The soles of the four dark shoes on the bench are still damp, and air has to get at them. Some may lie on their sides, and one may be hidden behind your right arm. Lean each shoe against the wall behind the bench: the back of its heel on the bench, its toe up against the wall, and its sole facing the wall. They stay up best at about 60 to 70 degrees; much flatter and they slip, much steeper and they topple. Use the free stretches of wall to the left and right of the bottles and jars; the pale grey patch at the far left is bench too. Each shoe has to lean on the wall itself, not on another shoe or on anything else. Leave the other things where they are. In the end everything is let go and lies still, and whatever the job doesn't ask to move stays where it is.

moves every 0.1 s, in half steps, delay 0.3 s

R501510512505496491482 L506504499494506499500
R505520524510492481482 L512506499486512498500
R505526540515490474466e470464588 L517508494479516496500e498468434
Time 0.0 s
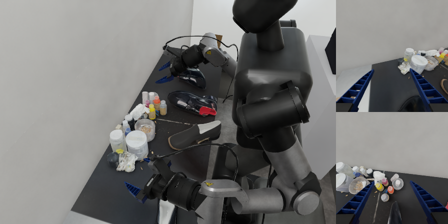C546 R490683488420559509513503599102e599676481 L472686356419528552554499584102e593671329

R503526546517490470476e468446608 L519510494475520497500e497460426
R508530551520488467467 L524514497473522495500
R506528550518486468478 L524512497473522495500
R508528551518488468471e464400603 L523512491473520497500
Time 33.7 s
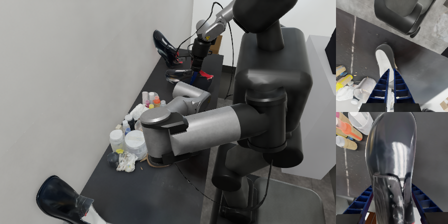C546 R535712518475597493513511599084e602602527 L522710402499600505516505401000e495621345

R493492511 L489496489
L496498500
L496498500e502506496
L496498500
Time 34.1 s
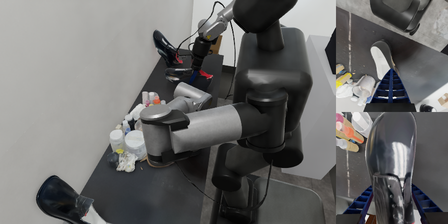C546 R536712518475597492513511599084e603601527 L523710402500600504516504401000e495619344

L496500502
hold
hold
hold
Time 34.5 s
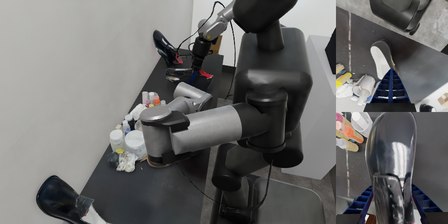C546 R536712518476597492513511599084e603600527 L523710402500600505516504401000e495619344

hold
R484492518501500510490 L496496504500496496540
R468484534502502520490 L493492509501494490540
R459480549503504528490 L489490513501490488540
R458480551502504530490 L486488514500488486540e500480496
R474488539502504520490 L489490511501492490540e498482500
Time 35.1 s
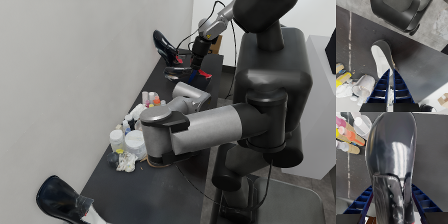C546 R532710521468595493513511599084e604599527 L522709403503600505518504402030e495619343

R472490539504504520490 L485492510501492490540
R459486541503504528490 L489492511500492484528
R472490534503504522490 L487492510501492490514
R471494530505506522490 L487494510503494488500
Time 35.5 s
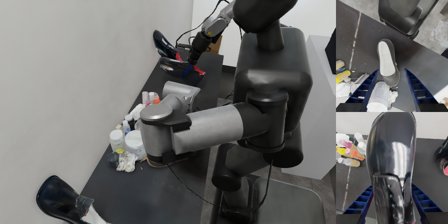C546 R524706529452587495512512598084e605598526 L520707405511599505524502403088e495617342

R456492533505508528490 L487494512502494482500
R446488537510510533490 L477502513504492479500
R447490532510510533490 L479512511506496479500
R448490520514512531490 L487528506504498483500
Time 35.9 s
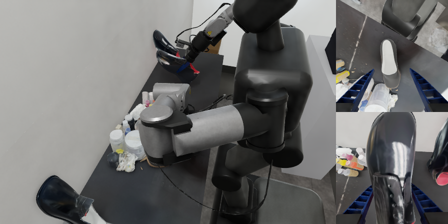C546 R515703537436576500514512598084e605600527 L517706407521597507529500404101e495617341

R443488515515514528490 L495538505505498487500
R438492505517516526490 L502548502503498492500
R435498498517516524490 L504556500501498492500
R461502491508508513490 L506536499
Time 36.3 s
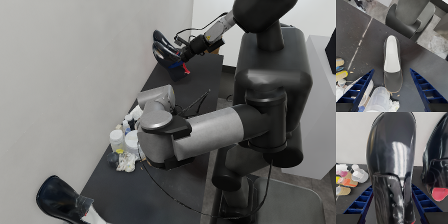C546 R504701543421560514522506597084e603606527 L513710409532594511530501404101e496622340

R473510493503502506490 L504534498
R474514505504504504490 L504538502
R472514503505504505490 L506542497
R482506500 L506524499
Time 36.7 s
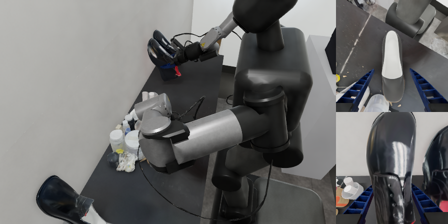C546 R496701543416550524528502596084e598614528 L513718409535593512530501405101e497627341

R490504503 L504520500
R492504503 L504520500e506522501
R492504501 L504520498e506522499
R492502499 L504516502
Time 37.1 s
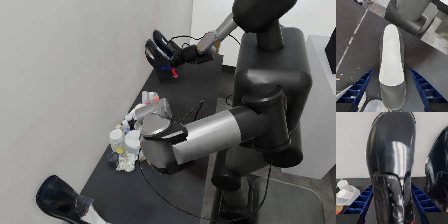C546 R492704544416548526530501595084e596618528 L514724409535593512530500405101e497631342

R492500501 L502512502
R492500499 L504512502
R492500499 L504512500
R494502499 L504512500500500498500
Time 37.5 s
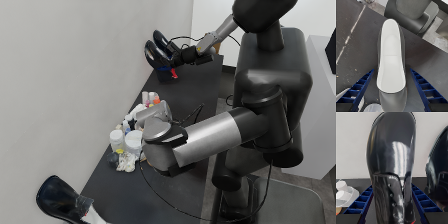C546 R491705544416548526530501595084e595619527 L514728409535593512531500405101e498634343

R494502501 L502512500
R496500500 L504508502500500498460
R496498498 L504502500500500498460
R498498498 L504500500500500498460
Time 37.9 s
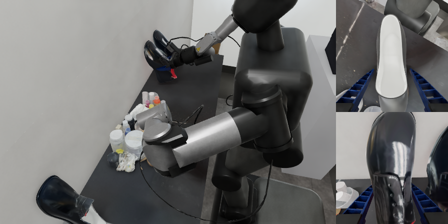C546 R491706544416548526530501595084e595620527 L514730409536593512531500405095e498635343

R498498498 L502500500500500500460
L502500500500500500460
L502500500500500500460
hold
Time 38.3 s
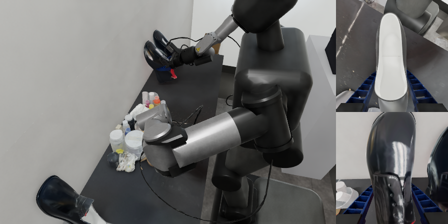C546 R490706544416547526530501595084e595620527 L514730409536593511531500405071e498635343

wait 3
R500500500500500500520 L506476483500502504490
R500500500500500500520 L510452467499502508490
R500500500500500500517 L501458474499502506490
R504504498 L488464467498506514490
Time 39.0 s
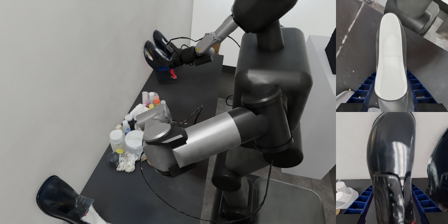C546 R490705544416547526530500595085e595620527 L515729408536593511530500405071e498634342

R504504498 L479462454495506525490
R502504500 L478462452495506525490
L470468453495508527490
L460472448494510533490
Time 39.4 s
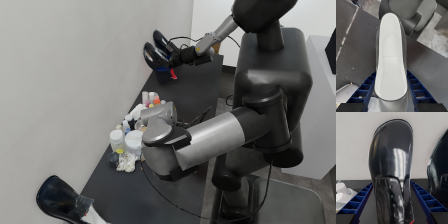C546 R490705544416547526530500595102e595620527 L514721399526596508528500404071e498626335

L470480463495506525490e507484475
L466482468497508523490e507488477
L451480463497510527490
L451482463495508525490
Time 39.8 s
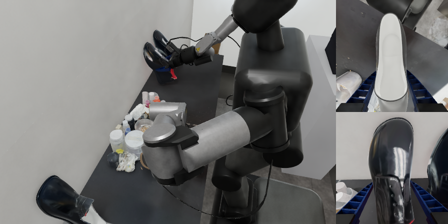C546 R490705544416547526530500595102e595620527 L509716390508600502523500403071e499619328

L450482468497510523490
L442482467497512525490
L436482465497510525490
R509494495 L436484469497512523490
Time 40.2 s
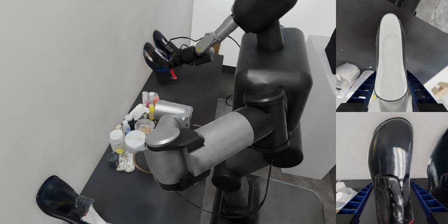C546 R490705544416547526530500595102e595620527 L500713383492600500515501401071e501616323

R517486492 L432482468499512522490
R523484491 L430482468499512522490
R516490496 L453488477498508514490
R519486494 L451490480498508514490
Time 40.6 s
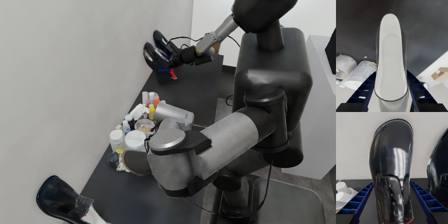C546 R491704544416547526530500595102e595619527 L488710376476597499506501400071e504613318

R525476491 L437488477498512520490
R529472491 L424484469499512524490
R519482494 L451490480500508514490
R519480494 L450488482500506514490
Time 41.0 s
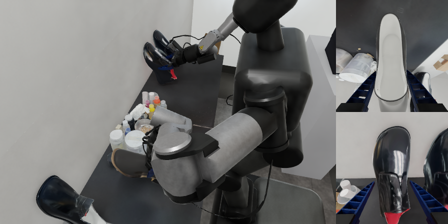C546 R495700542416547526530500595102e598615528 L476707371464593501498500400071e507610314

R523472491 L436486483500512520490
R525466493 L423484475501514524490
R515480494 L453490481500508514490
R515478494 L450490490502508514490
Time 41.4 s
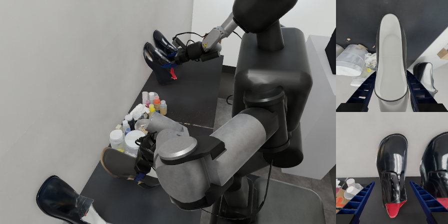C546 R499695541416547526530500595102e601609528 L465705368453588504490499401071e510609310

R519468492 L433486498505514522490
R522462495 L426484491503512524490
R521460493 L433494498504512520490
R519458494 L436498507506512517490e504524496
